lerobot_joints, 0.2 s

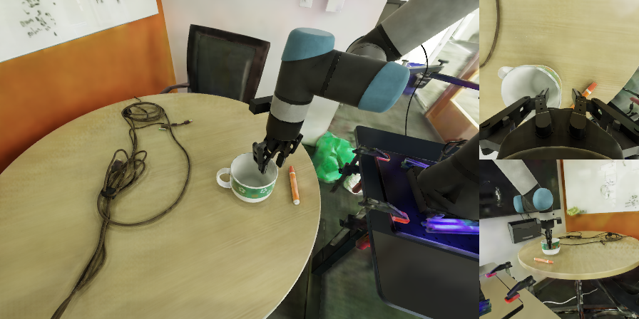R joints -188 -76 131 -146 -87 34, 453 83 75, 3 5 -100, -67 -74 -6, 49. Camera 442 453 454, 18 -67 -72, -95 -31 5
{"j1.pos": -188.2, "j2.pos": -76.2, "j3.pos": 130.7, "j4.pos": -146.2, "j5.pos": -87.0, "j6.pos": 33.6, "grip.pos": 57}

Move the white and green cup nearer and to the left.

{"j1.pos": -188.2, "j2.pos": -79.6, "j3.pos": 129.1, "j4.pos": -141.2, "j5.pos": -87.0, "j6.pos": 33.6, "grip.pos": 100}
